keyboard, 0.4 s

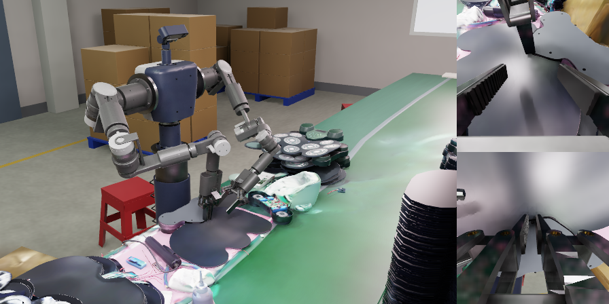R -83 820 1515, -11 99 9, -75 -2 -66, 11. L -28 812 1564, -66 58 -48, -58 0 81, 73. Camera 873, 0 34 94, 100 0 0

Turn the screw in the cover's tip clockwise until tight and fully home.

R> x11 L> z2
